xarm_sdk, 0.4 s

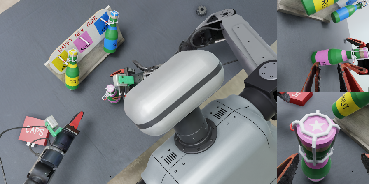R 339 23 118, 51 68 -53, 83 -56 8, 78. L 337 194 121, 43 -84 -35, -20 -46 86, 22. Camera 90 121 1064, 18 -15 -97, -64 -76 0
right.set_servo_cartesian([338.7, 22.7, 117.6, 171.4, -57.6, 63.2])
right.set_gripper_position(787)
left.set_servo_cartesian([336.5, 193.8, 121.2, 111.9, -21.5, 18.6])
left.set_gripper_position(219)

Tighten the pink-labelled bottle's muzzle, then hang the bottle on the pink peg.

right.set_servo_cartesian([293.3, 19.9, 88.2, 176.6, -68.4, 36.8])
right.set_gripper_position(791)
left.set_servo_cartesian([322.0, 150.7, 130.9, 94.8, -5.7, 14.2])
left.set_gripper_position(222)
